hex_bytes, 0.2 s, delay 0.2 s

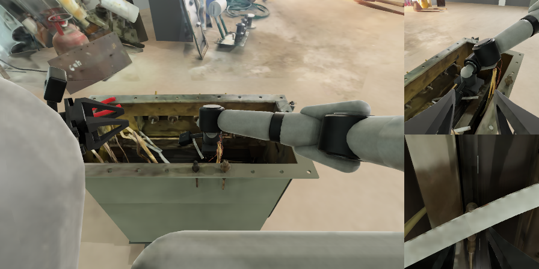R 36 568 441, 4 100 -1, 5 0 100, 30. L -170 274 314, 87 17 47, 47 1 -88, 40. Base. Camera 1086, 0 72 70, 100 0 0

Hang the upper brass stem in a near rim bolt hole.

8048018268088027FDABB800800800800800800887800800800
